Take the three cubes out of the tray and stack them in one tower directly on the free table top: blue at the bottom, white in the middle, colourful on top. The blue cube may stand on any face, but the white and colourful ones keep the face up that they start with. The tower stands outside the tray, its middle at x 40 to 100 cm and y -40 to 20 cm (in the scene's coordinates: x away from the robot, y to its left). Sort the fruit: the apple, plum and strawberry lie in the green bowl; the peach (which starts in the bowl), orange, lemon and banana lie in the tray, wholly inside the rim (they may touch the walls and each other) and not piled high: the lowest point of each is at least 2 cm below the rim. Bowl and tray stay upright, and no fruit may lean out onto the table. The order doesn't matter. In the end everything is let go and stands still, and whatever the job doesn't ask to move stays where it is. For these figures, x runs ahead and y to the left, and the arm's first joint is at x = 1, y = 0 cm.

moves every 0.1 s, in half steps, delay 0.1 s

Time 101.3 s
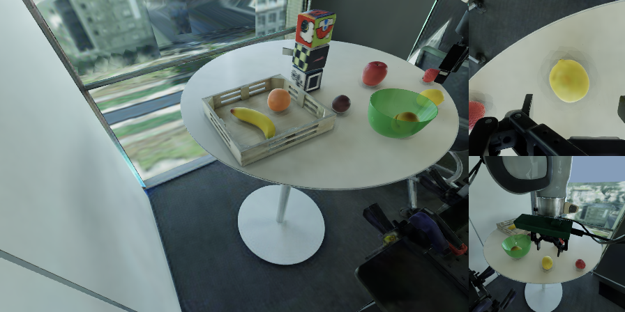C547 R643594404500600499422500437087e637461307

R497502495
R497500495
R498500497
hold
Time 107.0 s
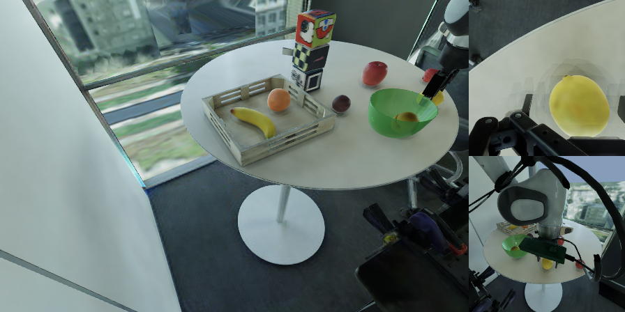C547 R643612404500600499422500437087e635467320

R499498498500500500460
R499498498500500500460
R499498498500500500460
R499498498500500500460
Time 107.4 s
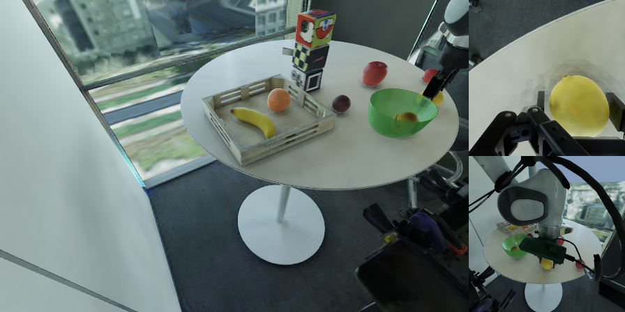C547 R643612404500600499422500437060e635467320

R499498498500500500460
R499500498500500500460
R499500498500500500460
R500500500502500499460
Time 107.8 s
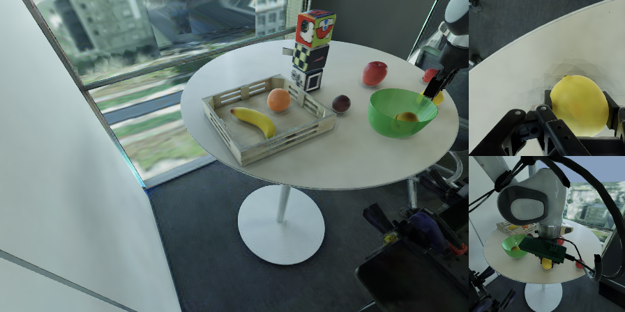C547 R643612404500600499422500437052e635467319

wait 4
R500472500
R500444500
R482406496
R466378489
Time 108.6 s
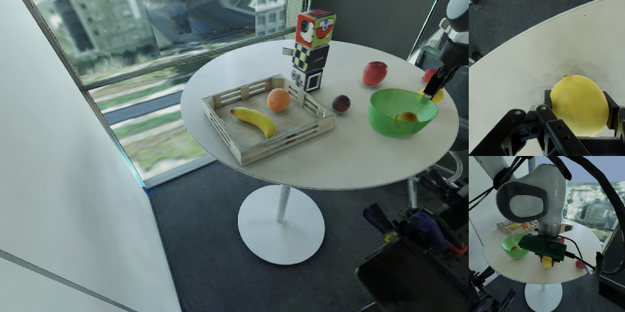C547 R642609405500600500422500437052e635466317

R433376482
R407386476
R400420473
R402450472
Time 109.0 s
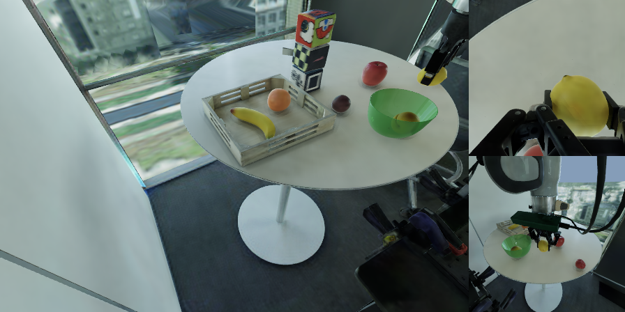C547 R631591404499600501423500437052e635460305

R412470473497504495490
R445486483497504495490
R447492486497504495490
R440494487
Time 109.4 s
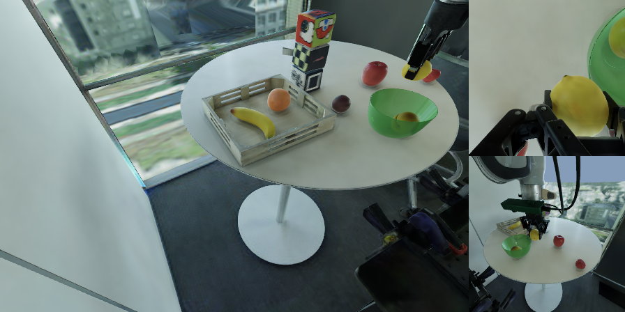C547 R616586400498600501423499437052e634459299

R426494486
R442494491
R438494491
R435496495
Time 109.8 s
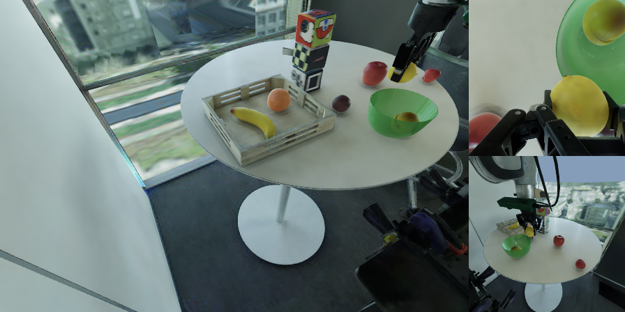C547 R605586398498600500422499437052e633459298

R424496494
R440496499
R436500501
R433502503
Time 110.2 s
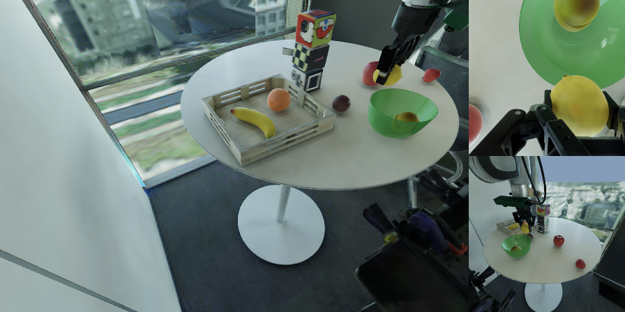C547 R595585395498600500422499437052e631459298

R421506503499502494490
R435508506497502495490
R431512508497502495490
R427516509497502495490
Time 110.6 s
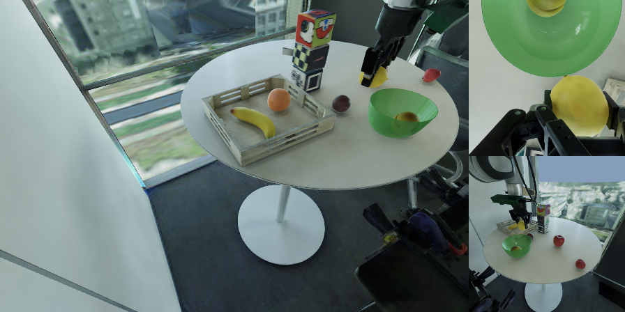C547 R584584392498600501422499437052e629459298

R415518508497502495490
R432516510497502495490
R427520509499502494490
R423524511499504494490
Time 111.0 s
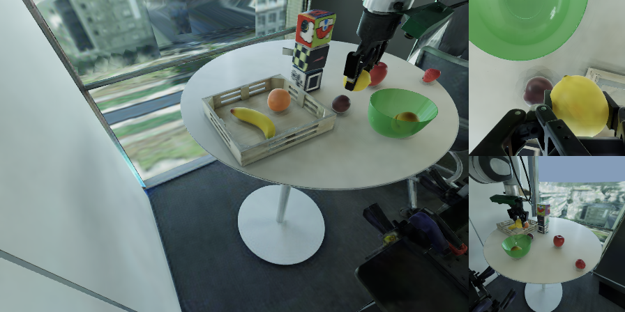C547 R573585390498600501423498437052e626460300

R413528507499504494490
R429526512499502494490
R427532513499502494490
R425540514499502494490
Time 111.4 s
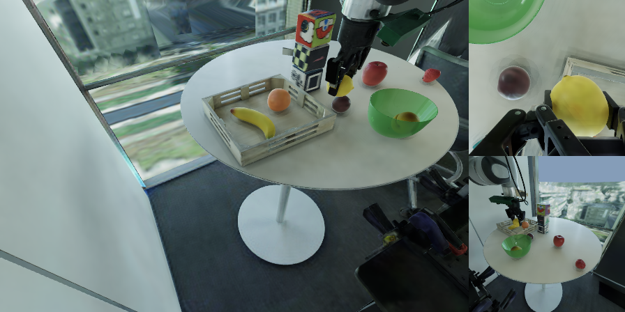C547 R562587388498600500423499437052e622461303

R416546513
R430540514
R433554515
R436564517
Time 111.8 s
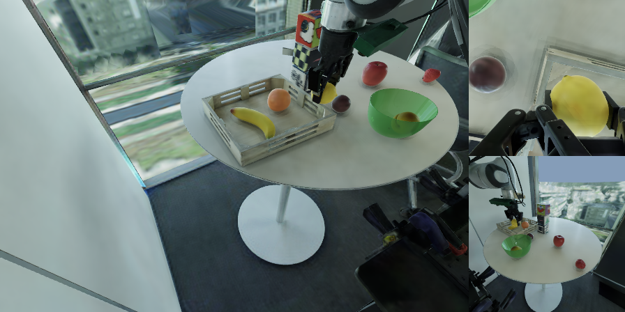C547 R552591386499600499423499437052e617464307

R437570519
R443566520
R455564523
R467560523
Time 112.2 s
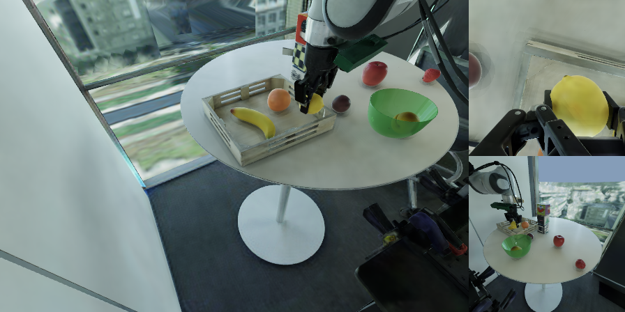C547 R545598385500600499423499437052e612467311

R474556524
R479550523
R480544522
R482534521
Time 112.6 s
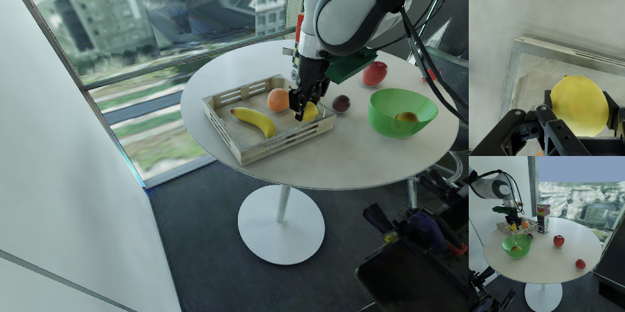C547 R543604385500600499422499437052e609470314

R484532520
R486532519
R486534519
R486538519
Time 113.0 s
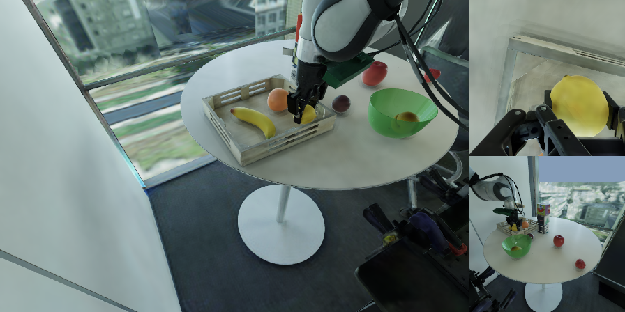C547 R543606385500600499422499437052e608471315

R487534518
R487528518
R488522520
R488518520
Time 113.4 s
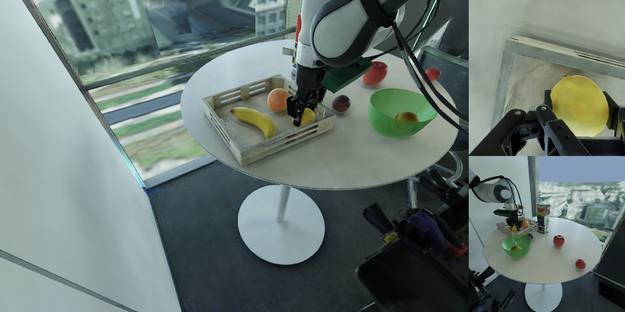C547 R543609385500600498422499437052e607472316

R488518520
R489518517
R492514511
R495510507
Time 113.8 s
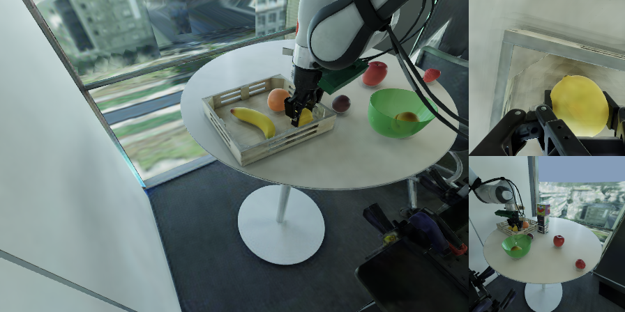C547 R542610387501600500422500437052e606473318

hold
hold
R503498496
R503498496
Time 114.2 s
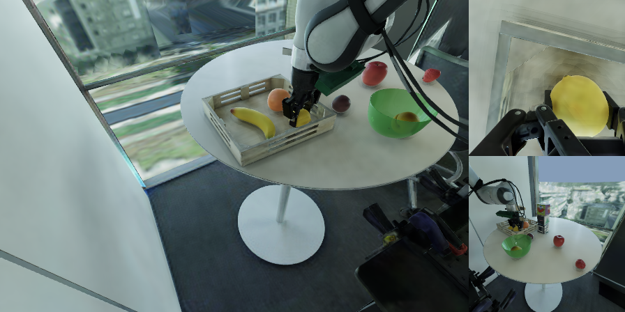C547 R541611388501600500422500438052e605475319

R503498496
R503498496
R503498496
R503498496
R503498496
R503498496
R503498496
R503498496
R503498496
R503498496
R503498496
R503498496
R503498496
R504498495
R504498495500500500523
R505498497500500500523
R503498498500500500523
R503498501500500500515
